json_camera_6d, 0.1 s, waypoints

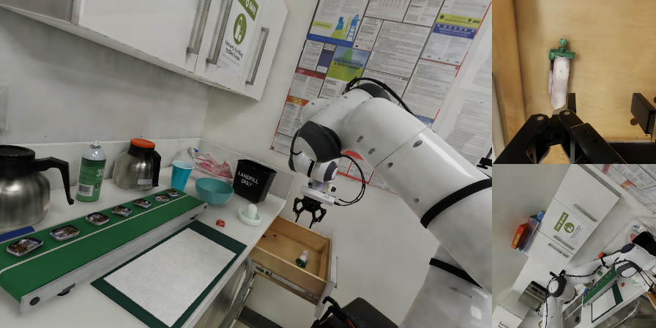R 254 261 1062, -28 93 23, -89 -34 30, 59. Camera 432, 29 -93 -23
{"arm": {"position": [0.254, 0.261, 1.062], "rotation": [-0.354, 0.119, -0.928, -0.891, -0.344, 0.296], "gripper": 0.059}}

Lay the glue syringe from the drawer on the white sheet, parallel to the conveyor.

{"arm": {"position": [0.276, 0.293, 1.080], "rotation": [-0.399, 0.095, -0.912, -0.887, -0.293, 0.358], "gripper": 0.058}}
